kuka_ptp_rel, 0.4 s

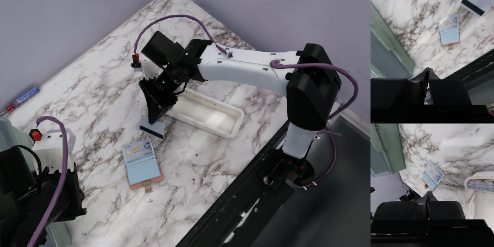R joints 15 108 83 -36 -36 28, 374 -91 124, 22 67 -71, 1 -73 -69, 0. L joints -25 98 108 -76 6 14, 320 152 243, 32 -26 -91, -64 -77 -1, 0. Camera 149 3 752, 21 -22 -95, -72 -69 0

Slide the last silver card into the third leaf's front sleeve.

R: PTP_REL {A1 4.31, A2 25.88, A3 32.10, A4 -29.20, A5 -15.87, A6 -31.67}
R: GRIP(0.0)
L: GRIP(0.2)
